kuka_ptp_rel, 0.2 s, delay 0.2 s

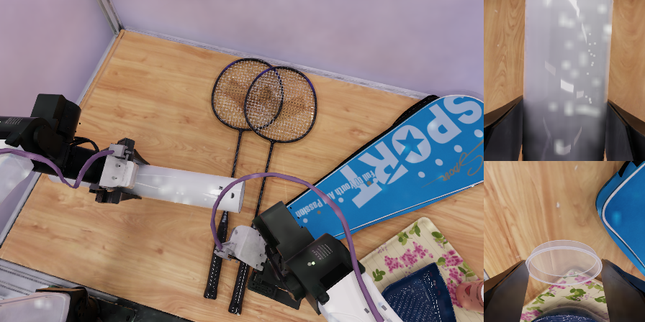R joints 50 96 71 -59 -6 -35, 193 -82 90, 0 16 -99, 100 -9 -2, 65. L joints 13 85 64 -68 51 101, 279 258 145, 19 -75 -63, -98 -11 -16, 64. Camera 145 6 745, 36 10 -93, 28 -96 0

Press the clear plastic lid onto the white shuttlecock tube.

R: PTP_REL {A1 -8.00, A2 0.17, A3 -1.70, A4 5.83, A5 -14.43, A6 -5.57}
R: GRIP(23.6)
L: GRIP(54.1)
